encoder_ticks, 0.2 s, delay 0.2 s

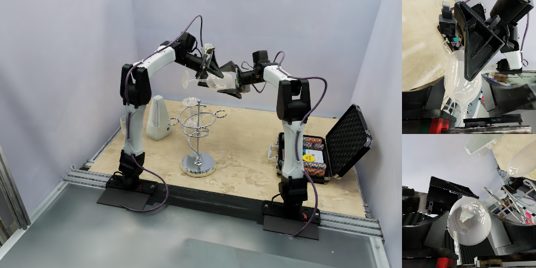R joints 23 111 106 -33 -62 94, 362 32 328, -1 96 -29, -63 -23 -74, 88. L joints -17 104 112 -50 53 -26, 358 40 330, 18 -89 -41, -39 -45 81, 76. Camera -829 -173 859, 81 19 -55, 23 -97 0
2310,3315,3256,1672,1342,3114,88,1852,3229,3317,1477,2653,1750,76

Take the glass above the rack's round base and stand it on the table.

2310,3320,3259,1669,1340,3114,88,1852,3229,3317,1477,2653,1750,61
